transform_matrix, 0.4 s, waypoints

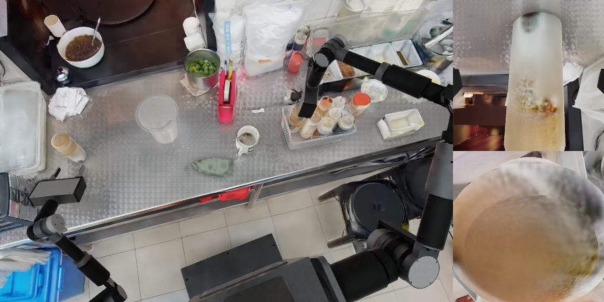R 610 -424 164, -2 -2 -100, 85 -52 -1, 64. L 717 455 84, 80 -21 -56, 26 97 0, 82. Base. Camera 199 28 1157, 33 -12 -93, -35 -94 0
right matrix: 0.524 0.851 -0.018 0.610 0.851 -0.525 -0.019 -0.424 -0.026 -0.005 -1.000 0.164; gripper: 0.064
left matrix: -0.538 0.256 0.803 0.717 0.140 0.967 -0.214 0.455 -0.831 -0.003 -0.556 0.084; gripper: 0.082
base: 0.000 0.000 0.000

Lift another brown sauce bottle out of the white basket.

right matrix: 0.664 0.748 0.007 0.611 0.745 -0.660 -0.099 -0.401 -0.069 0.071 -0.995 0.287; gripper: 0.024
left matrix: -0.538 0.257 0.803 0.717 0.141 0.967 -0.214 0.454 -0.831 -0.002 -0.556 0.084
base: 0.000 0.000 0.001
